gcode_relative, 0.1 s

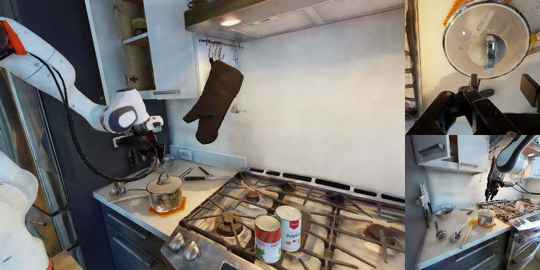R 514 143 241, 31 6 -95, -20 98 0, 55. Camera -4 -560 562, 75 61 -25, 61 -78 -8

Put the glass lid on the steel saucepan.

M2
